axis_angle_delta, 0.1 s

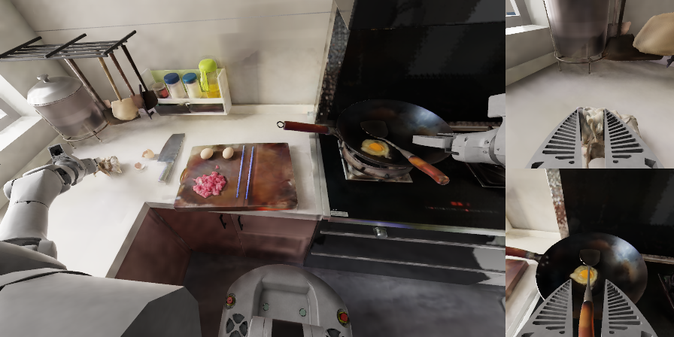R 509 -349 257, 78 13 -61, 17 -99 0, 54. L 520 836 75, 67 49 -56, 59 -81 0, 40. Base. Head 9 51. Camera 46 33 663, 63 15 -77, 13 -99 -9

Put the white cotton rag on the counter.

right position: 0.0 0.0 0.0; gripper: 5.5
left position: 0.0 -0.2 -0.5; rotation: -0.99 0.10 -0.03 0.4; gripper: 7.9
base: 0.0 0.0 0.0
head: 0.0 -0.1
